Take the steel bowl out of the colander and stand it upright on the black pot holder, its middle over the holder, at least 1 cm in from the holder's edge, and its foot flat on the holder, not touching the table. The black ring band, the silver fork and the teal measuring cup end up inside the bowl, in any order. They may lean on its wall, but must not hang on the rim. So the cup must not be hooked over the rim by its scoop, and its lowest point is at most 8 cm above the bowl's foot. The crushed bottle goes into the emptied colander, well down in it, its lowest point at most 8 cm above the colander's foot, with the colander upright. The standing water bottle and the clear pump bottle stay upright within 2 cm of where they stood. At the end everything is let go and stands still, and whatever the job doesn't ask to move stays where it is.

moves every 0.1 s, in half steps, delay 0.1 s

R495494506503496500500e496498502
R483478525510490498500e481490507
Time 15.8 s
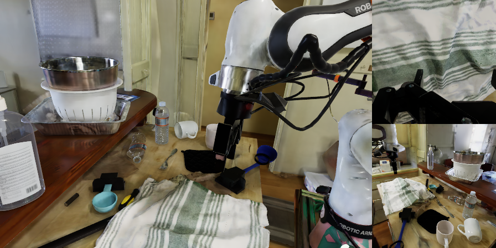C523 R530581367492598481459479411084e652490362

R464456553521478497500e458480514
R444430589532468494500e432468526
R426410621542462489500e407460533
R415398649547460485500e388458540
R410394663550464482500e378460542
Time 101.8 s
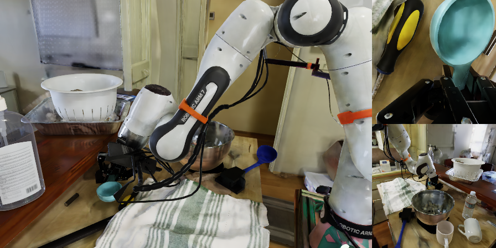C523 R450624408456590503411458482021e569500393

R587448531498484487490
R592426541502480491490
R595404549504478493490
R597388559508476494490
R598380561510474495490
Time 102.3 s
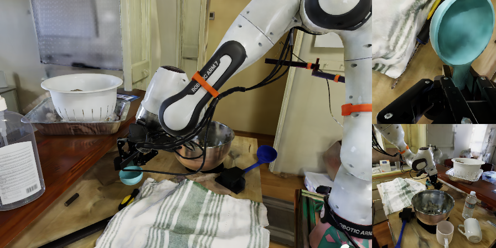C523 R465614416462592499411463475021e582492393

R598380561510472495490
R597384559508472497490
R591406553507476498490
R585428548503480500490
R575450542502482501490
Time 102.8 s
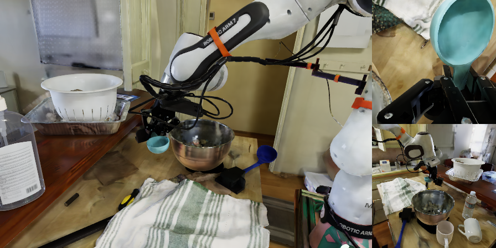C523 R482594429465594498414467461021e598484381

R574468543497484503490
R574478546495486503490
R574482549492486503490
R553484536495488503490
R551486536493488505490
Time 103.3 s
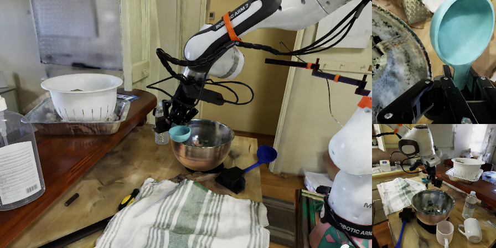C523 R497590439465594495416467456021e604482374

R553488536493486505490
R562490544490486505490
R545490534493488505490
R544496538493488505490
R542502537493488505490
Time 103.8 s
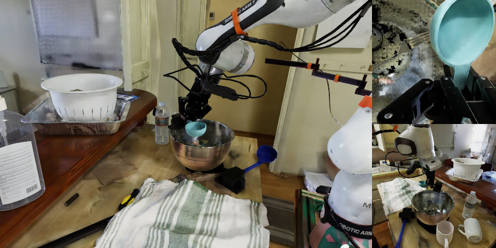C523 R509590447466593489418465454021e606482374

R541512541489486504490
R539524547487486502490
R528544553486484501490
R515560559486482501490
R502564558486482498490
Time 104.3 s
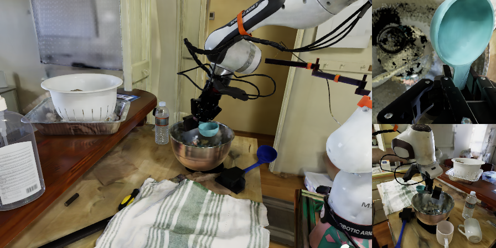C523 R520595453468593483420464452021e606482378

R496574560486482498490
R490574557487484499490
R485562551492486501490
R484558542493488502490
R481550534497490503490
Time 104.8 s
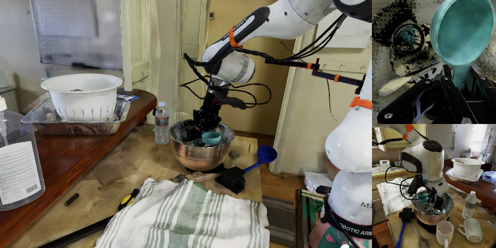C523 R523608459472593475422463449021e602485392

R482544530499492504490
R481536528502494504490
R482530527502496504490
R482526527502496504490
R482524524502496504490
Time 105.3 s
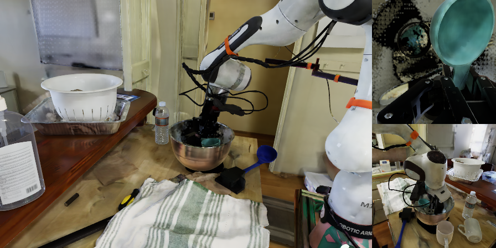C523 R523615460473592472423462449021e599488399

R482524524503494505490
R482524524503494505490
R480524523503496505490
R480520523503496505490
R480514523503496505490
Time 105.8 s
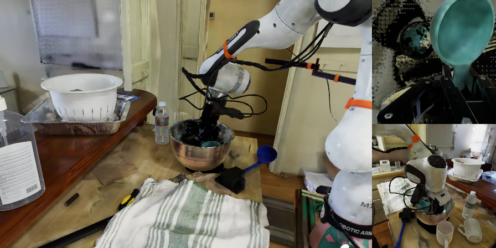C523 R523619461473592472423462449021e598489401

R480510520503496505490
R480506520503496505490
R480504520502496504490
R480504517
R484504512
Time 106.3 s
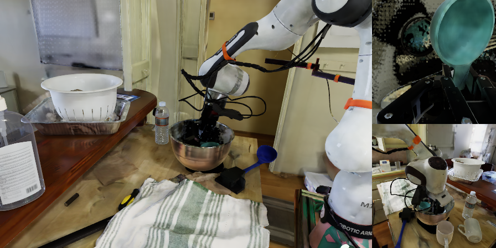C523 R523620462473592473424462448021e598489402

R489504506
R496502502
hold
R504496498
R504496498
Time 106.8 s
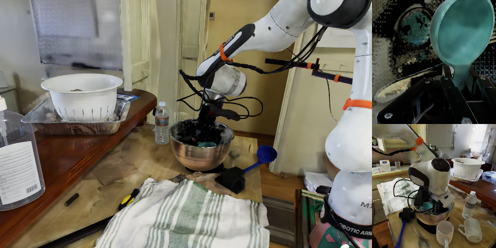C523 R520621464472592472425461447021e597491405

R504496498
R504496498
R504496498
R503496497
R504496495
R504496495
R504496495500500500518
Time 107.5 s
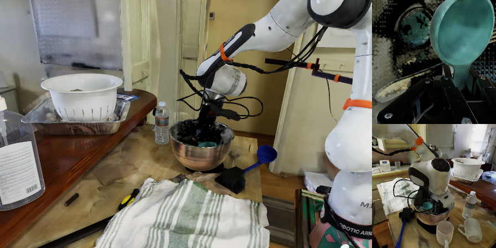C523 R520621464472592472425461447021e597491405

R504498495500500500518
R504498495500500500518
R504500495500500500510
R504502495
R504502495
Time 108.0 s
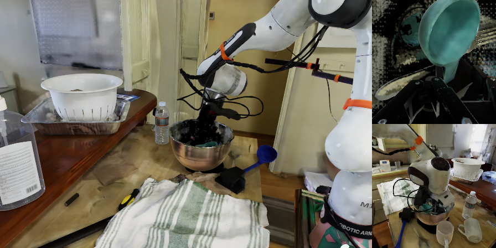C523 R521620464472592473425461447039e597490404

hold
hold
hold
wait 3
R499476504
R500452506
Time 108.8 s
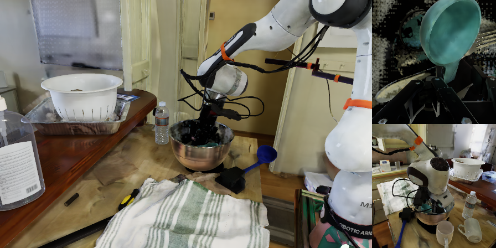C523 R521620463472592472425461447039e598490403

R503410505
R505376504
R505352504
R506342502
R509344502
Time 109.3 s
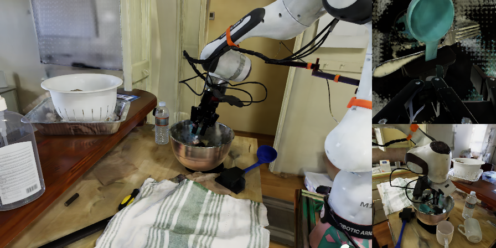C523 R521603464470592473426460446039e601486396

R509350502497504495500
R510374504498504493500
R510396506498504493500
R509440508498502493500
R508472509495502493500
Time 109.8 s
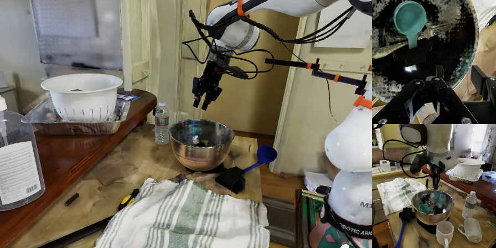C523 R521578463469592474426460445039e606483385

R508494509495502493500
R506504511495502493500
R506504511495504493500
R505504510495504493500
R502502510495502496500
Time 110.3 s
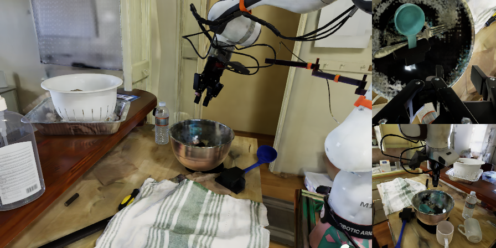C523 R522575463470592474426460446039e606483384

R498502509
R496502507
R495502503
hold
R497498497
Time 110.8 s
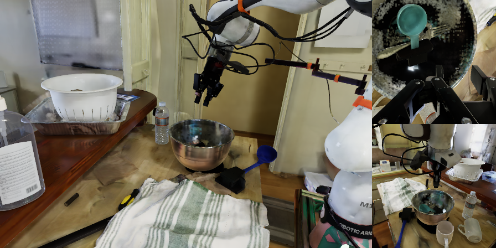C523 R522576465471592472425460447039e605483386

R498498496
R501498496
hold
hold
R504498498
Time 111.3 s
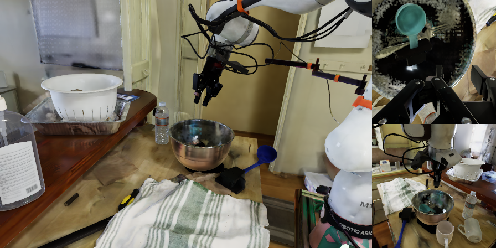C523 R521576465471592472425460447039e605483387

hold
hold
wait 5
R503502497
hold
hold
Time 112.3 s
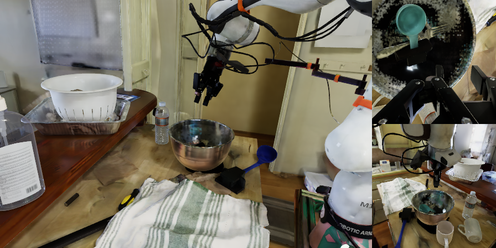C523 R522575465471592472425461447039e606483386

hold
hold
hold
hold
hold
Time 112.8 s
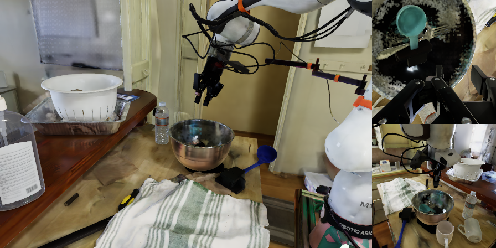C523 R522575464472592472425461447039e606483386

done
